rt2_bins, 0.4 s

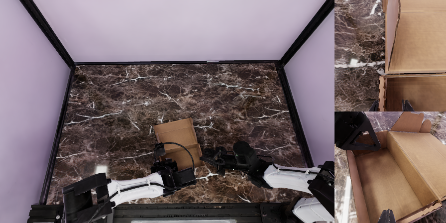R 211 -85 63, 21 86 -47, 97 -24 0, 2. L 208 82 35, 61 11 -78, 21 -98 2, 23. Camera 40 58 908, 42 0 -91, -1 -100 -1

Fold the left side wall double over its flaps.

0 128 128 129 128 128 128 252 128 127 128 127 127 128 189
